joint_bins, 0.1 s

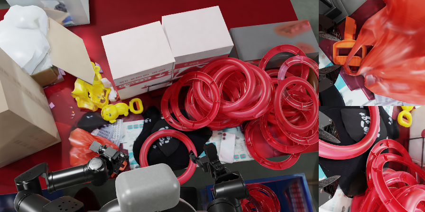R joints 32 -23 -6 -143 -13 60 14, 335 -233 93, 63 24 -74, 37 -93 1, 70. L joints -34 55 -80 -125 148 -41 68, 257 158 15, -5 -9 -99, 86 -50 0, 51. Camera 79 -40 1384, 35 0 -94, 0 -100 0

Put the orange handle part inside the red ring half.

128 128 128 128 128 128 128 194 129 127 126 125 125 124 129 24
